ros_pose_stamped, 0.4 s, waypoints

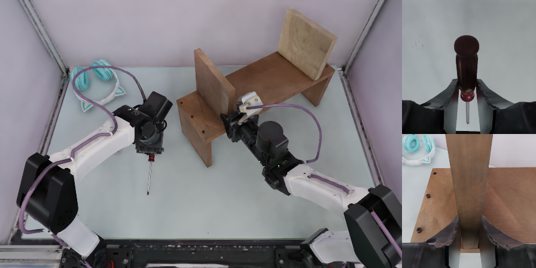R 355 -69 228, 85 53 -2, 53 -85 1, 19. L 303 157 115, 41 6 -91, -4 -100 -8, 22. Camera -174 -18 949, 54 2 -84, 1 -100 -2
right_pose: {position: {x: 0.3548, y: -0.0689, z: 0.2282}, orientation: {x: -0.685, y: -0.200, z: -0.674, w: 0.192}}
right_gripper: {position: 0.0192}
left_pose: {position: {x: 0.3031, y: 0.1570, z: 0.1153}, orientation: {x: -0.977, y: 0.028, z: -0.208, w: 0.034}}
left_gripper: {position: 0.0217}

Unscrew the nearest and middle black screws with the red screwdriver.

right_pose: {position: {x: 0.3549, y: -0.0690, z: 0.2282}, orientation: {x: -0.685, y: -0.200, z: -0.674, w: 0.192}}
right_gripper: {position: 0.0000}
left_pose: {position: {x: 0.2904, y: 0.1675, z: 0.0528}, orientation: {x: -0.997, y: 0.002, z: -0.072, w: 0.002}}
left_gripper: {position: 0.0000}
